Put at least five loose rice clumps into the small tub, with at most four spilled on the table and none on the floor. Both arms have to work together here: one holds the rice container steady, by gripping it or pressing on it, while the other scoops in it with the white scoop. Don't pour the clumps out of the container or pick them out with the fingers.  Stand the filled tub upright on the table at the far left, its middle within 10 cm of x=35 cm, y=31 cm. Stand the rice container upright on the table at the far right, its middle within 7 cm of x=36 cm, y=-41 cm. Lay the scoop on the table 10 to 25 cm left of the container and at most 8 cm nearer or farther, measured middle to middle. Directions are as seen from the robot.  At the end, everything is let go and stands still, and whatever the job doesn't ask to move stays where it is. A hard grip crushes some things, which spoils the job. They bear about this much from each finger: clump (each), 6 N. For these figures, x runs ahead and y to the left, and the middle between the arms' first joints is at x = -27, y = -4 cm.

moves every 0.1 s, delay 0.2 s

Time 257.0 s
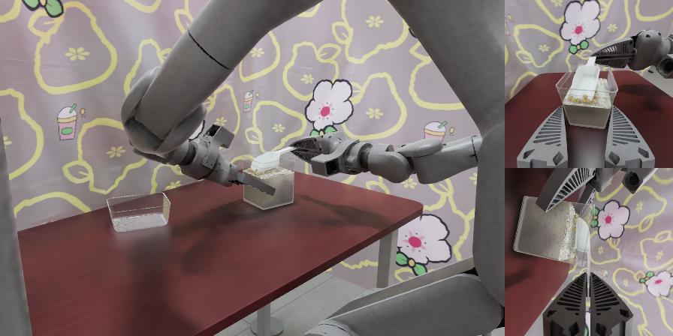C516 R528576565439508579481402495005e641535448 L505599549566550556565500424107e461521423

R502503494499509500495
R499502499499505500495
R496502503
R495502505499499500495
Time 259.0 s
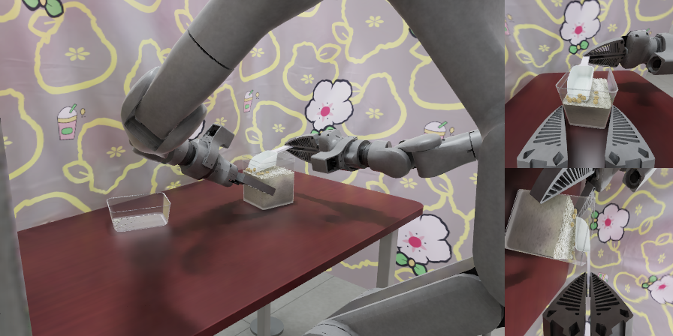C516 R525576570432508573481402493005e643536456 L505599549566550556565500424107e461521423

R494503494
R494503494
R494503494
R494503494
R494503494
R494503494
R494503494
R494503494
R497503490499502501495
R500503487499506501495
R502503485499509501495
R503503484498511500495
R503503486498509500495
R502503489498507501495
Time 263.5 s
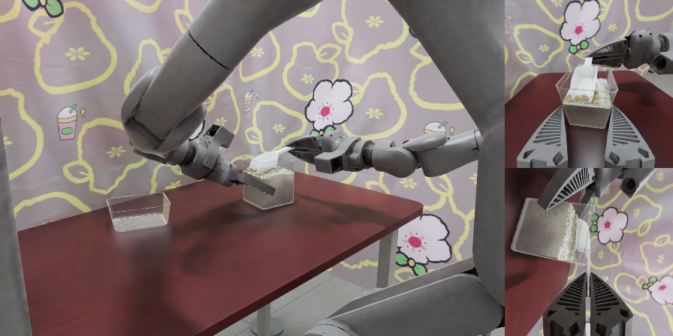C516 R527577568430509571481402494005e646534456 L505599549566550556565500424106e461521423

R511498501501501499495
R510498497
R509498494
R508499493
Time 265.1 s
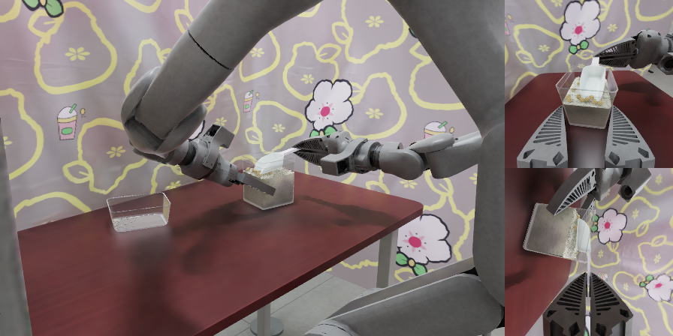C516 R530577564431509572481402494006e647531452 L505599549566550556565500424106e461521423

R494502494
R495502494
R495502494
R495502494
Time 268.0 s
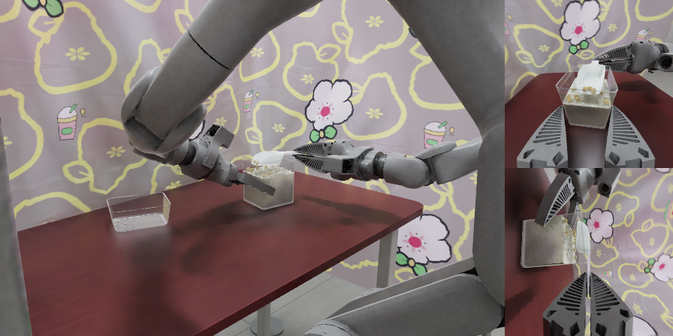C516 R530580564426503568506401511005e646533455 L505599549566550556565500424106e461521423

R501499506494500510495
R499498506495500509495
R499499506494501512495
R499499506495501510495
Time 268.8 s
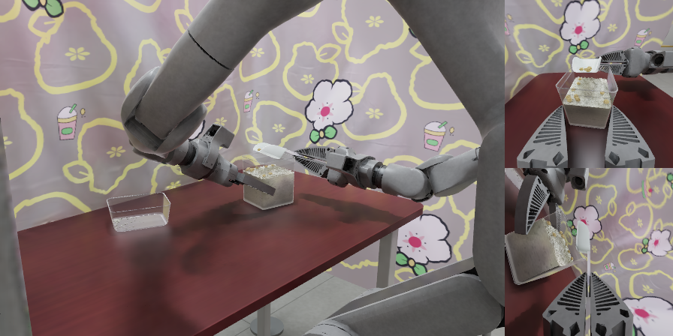C516 R530582567427496568532410528005e641537458 L505599549566550556565500424106e461521423

R500497502
R500497501
R500497501
R500498501
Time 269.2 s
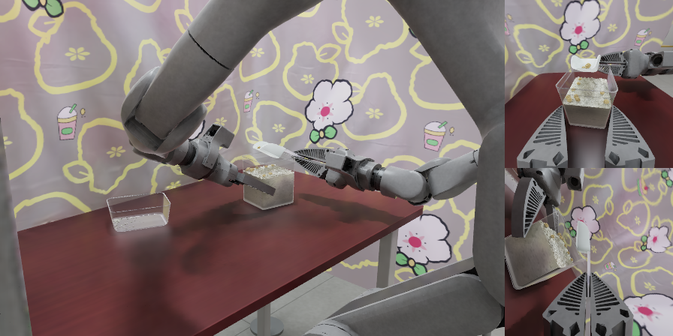C516 R530582567427495568534411530005e640538458 L505599549566550556565500424106e461521423

R500498501
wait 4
R501498501503501496495
R502497501506501493495
R503497500509501489495
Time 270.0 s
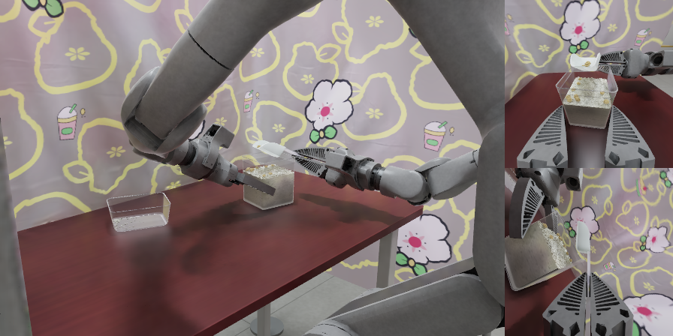C516 R530581568427494568535411529005e640538458 L505599549566550556565500424106e461521423

R505496501511501486495
R505495501511501485495
R505496501510502485495
R504496501509502485495
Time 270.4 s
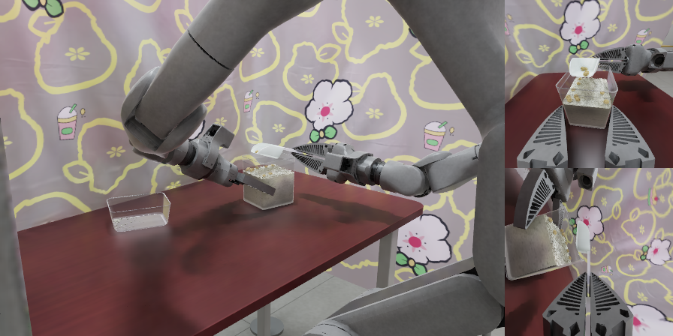C516 R530579568427496568521404517005e642537456 L505599549566550556565500424106e461521423

R504496501508502485495
R503497500508503485495
R503497499508503486495
R502498499506503488495
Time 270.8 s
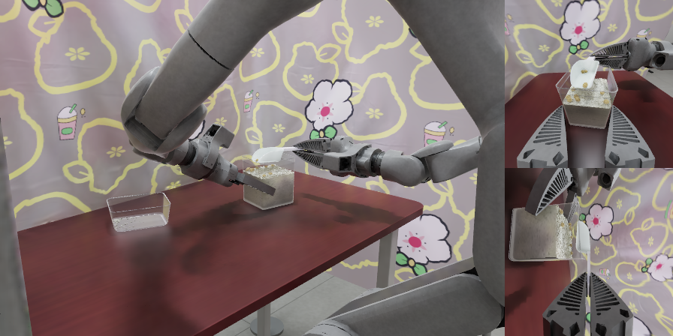C516 R530577568429503570501400505005e645534454 L505599549566550556565500424106e461521423

R502499499505502489495
R500499500505500491495e506496503
R499500500504499492495
R497501501503498495495
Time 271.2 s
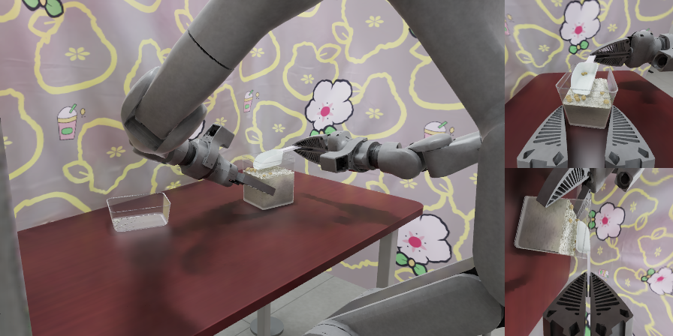C516 R531576568432508573485401496005e646533452 L505599549566550556565500424106e461521423

R495501501501497498495
R494503499
R493504497
R494504493500501500495
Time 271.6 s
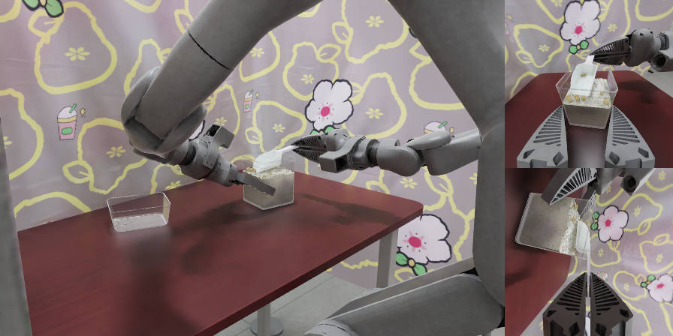C516 R529576568431509572480402493005e647533454 L505599549566550556565500424106e461521423

R497504491500503500495
R500504491499504500495
R500504492499504500495
R500503494
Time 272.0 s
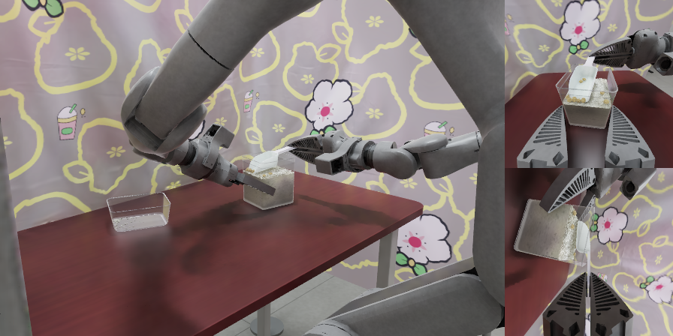C516 R527576566432509573481402493005e645533453 L505599549566550556565500424106e461521423

R499503496500499499495
R498503497500497499495
R497503499500495499495
R496503501499493499495
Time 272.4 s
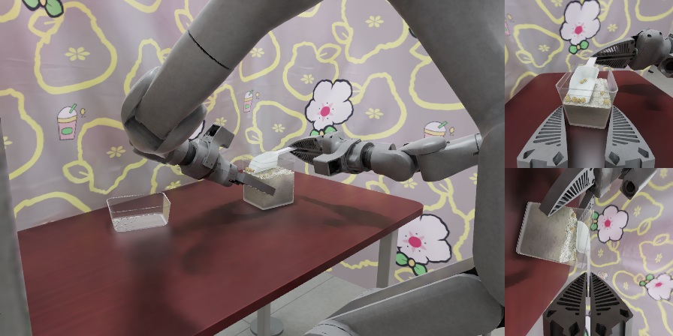C516 R527576564434508575481402494005e644534451 L505599549566550556565500424106e461521423

R496503501499493499495
R496503501500493499495
R496504501500493500495
R496504500500495499495
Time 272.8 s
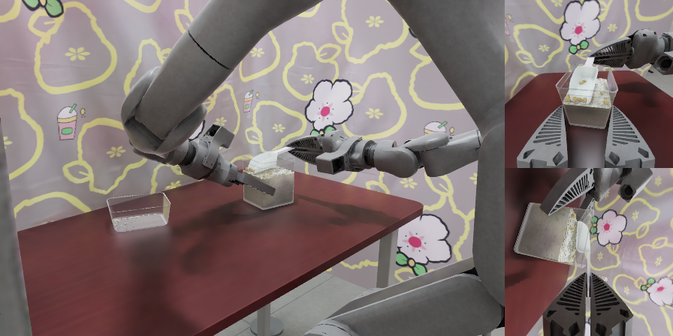C516 R526576566429509570481402493005e646533455 L505599549566550556565500424106e461521423

R497503499
R498503499
R499503498
R499503498
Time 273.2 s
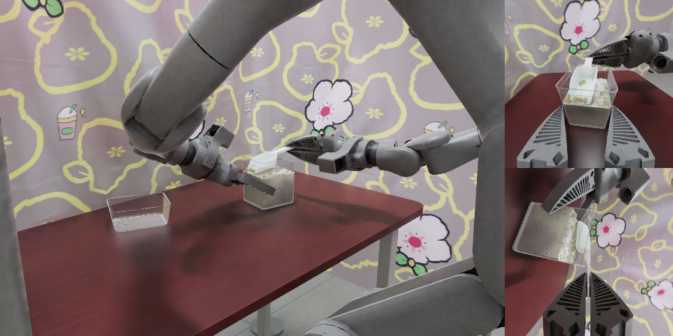C516 R525576566426509566482402492005e648533459 L505599549566550556565500424106e461521423

R499503498
R499503498
R499503498
R499503498
R499503498
R499503498
R499503498
R499503498
R499503498
R500503499499499500495
R500503499498499501495
R502503501495499504495
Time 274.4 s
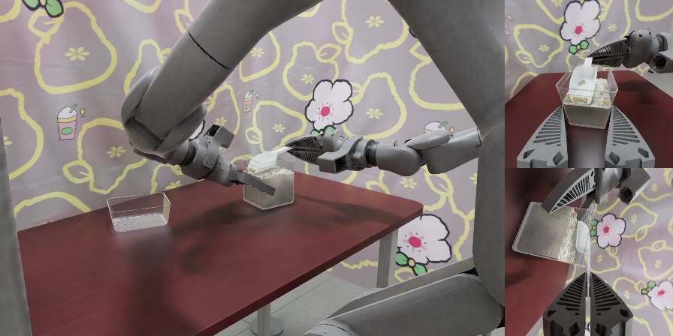C516 R525576567425509566481402492005e648533459 L505599549566550556565500424106e461521423

R503503502493499507495
R504503503492499511495
R505504504491499514495
R505503505490500515495 L500500500500500500515
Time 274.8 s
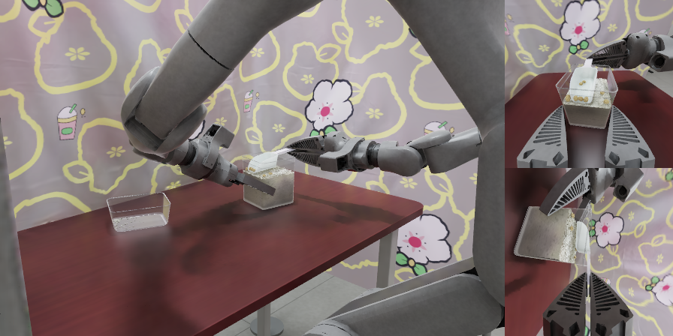C516 R526578567424508565488401499005e648533460 L505599549566550556565500424106e461521423

R506502506490500516495 L500500500500500500515
R505499506491500515495 L496498497500500500514
R504495506492501513495 L492496494500500500505
R502489504495501508495 L484491487
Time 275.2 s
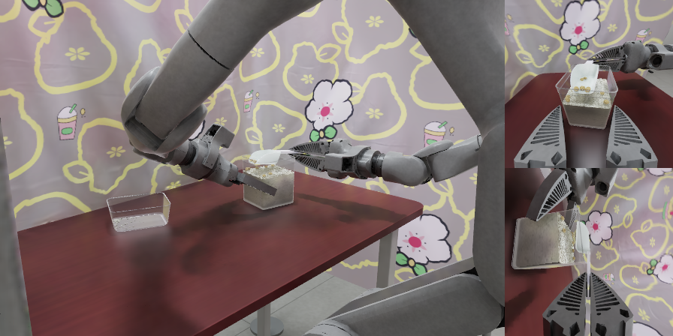C516 R528580568422501563509401514005e646535461 L505599549566550556565500424117e460521423

R500486503498501504495 L478488481
R499484501 L475489481499496500500
R500485500 L476490484499493500500
R501485502 L479494490499487500493
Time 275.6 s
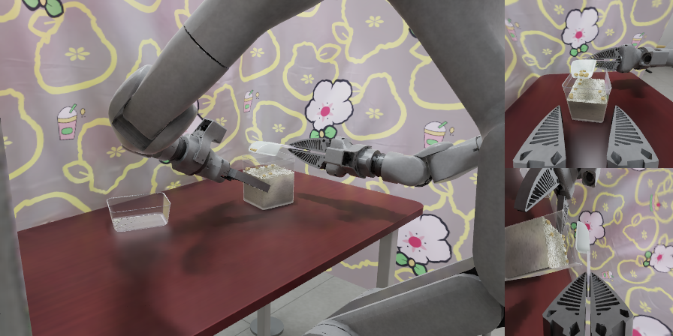C516 R527576568422498563519404520005e645535461 L500594544566549557565501424119e457520417

R501486503 L482498495499483500493
R501485503500502500495 L486501495498481500490
R501485502 L486501496498480500495
R501485502 L487501496498480500491
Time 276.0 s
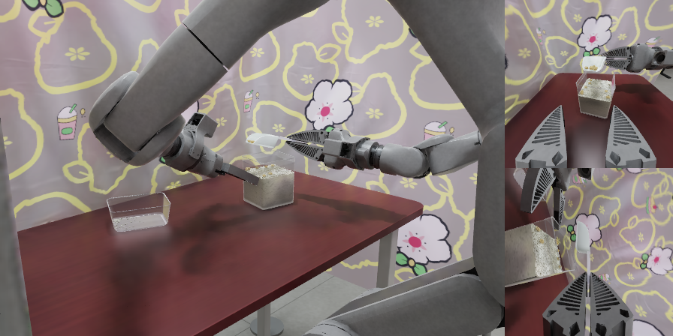C516 R525571567422498563519404520005e647534460 L492590543554549568578501438110e456521403

R501486502499502499495 L488502495498480499494
R500486501 L489502496498481499491
R498485500 L489502496498481500495
R487488495499502500495 L489500497499481500491
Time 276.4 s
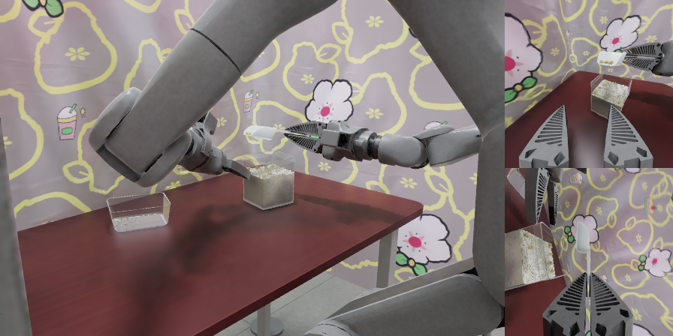C516 R524565566423499563518404521005e647533458 L486588543533550580593500462098e459526391

R477490490499503499495 L491500497499481499494
R483491494 L497502497499489499500
R483490496499503501495 L498501497499491499495
R475494490498503500495 L490499498499489500495e518515497
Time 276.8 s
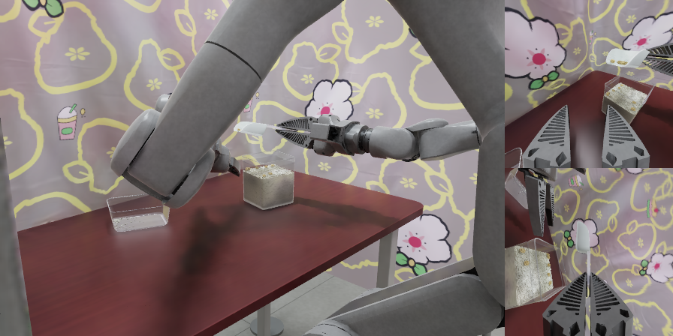C516 R518562562423501564517404522005e646534455 L480587543512551586599501486088e466532386

R470491488498503500495 L491499498499488499500
R471490490499504500495 L488502491500489499494
R471491490499504500495 L483502485500491500494
R472491491498504500495 L481503482499492500500
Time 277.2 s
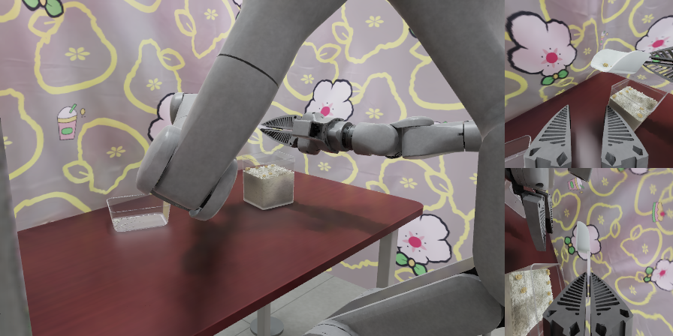C516 R507561556425504566516404525005e639537451 L477586542499551586600500501081e472537384

R472491491498503500495 L477504478499493500495
R472491491499503501495 L475506474499494500495
R472492491499503500495 L473506471499495500500
R483495496499503500495 L483505481499497500500
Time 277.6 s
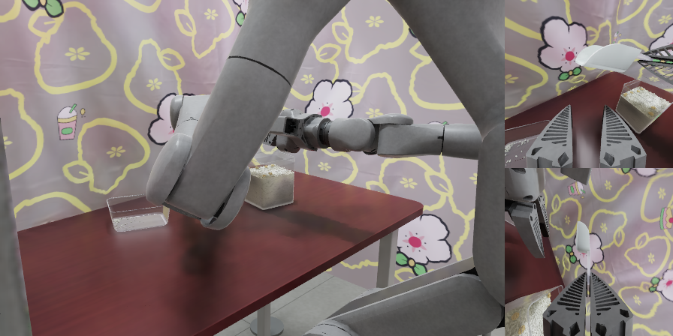C516 R494559549427507568516405527005e630541447 L468586536490551586599500512072e475537378

R484495497499503500495 L484505481499497500495
R478498492498503500495 L479503477500496499494
R473497489498503500495 L474504472500495499500
R483497495499503500495 L485505481
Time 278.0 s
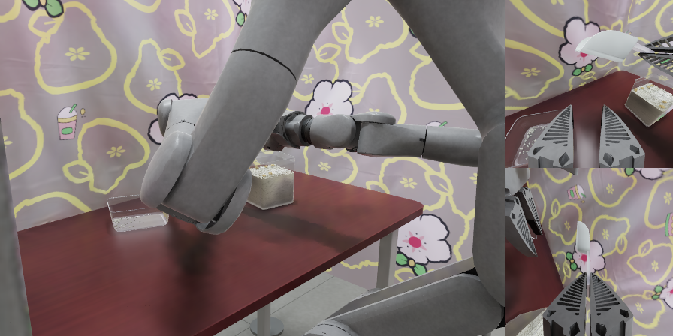C516 R485557545428509569515405528005e621543445 L459587528485551585598500518067e476535371

R487505498 L486505481499498500495
R485513496499502500495 L479503477499496500495
R482516493 L474504473499495500500e509495481
R489508497 L485505482e508498488
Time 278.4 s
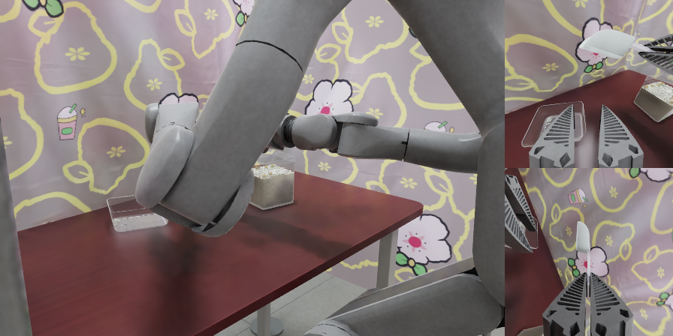C516 R476559541429510570516406529005e613544442 L451587519481551584597500523061e477533364

R491514498 L486505482500498500494
R490521497500502500495 L478504477500496500494
R487528495 L472506472499495500500
R492518498 L485506481
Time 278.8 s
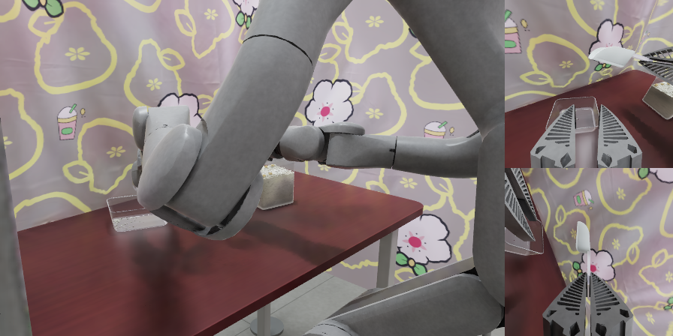C516 R471565538430510571516406529005e607545442 L442587512476551583596500528055e479531358

R492518498 L484505481499497499495
R489522496 L478504477500496499495
R486528494 L474505472499496500500
R491517497499501500495 L485506481
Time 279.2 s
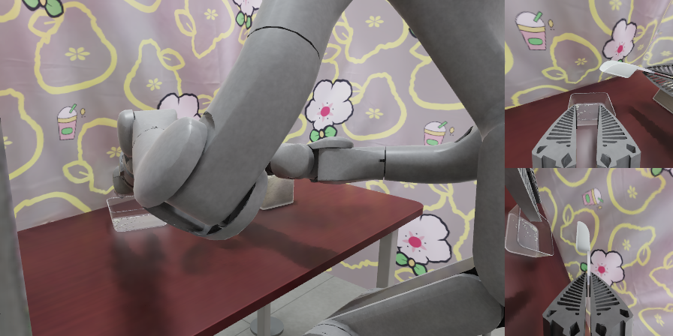C516 R467574536431511571516406530005e602545441 L433588504472551581594500533049e480528353

R492515498 L487505484499497500495e506499493
R492516499 L484503483500497499495e507499493
R492518498e490503508 L484504482500497500500
R494513500e493504509 L487504485
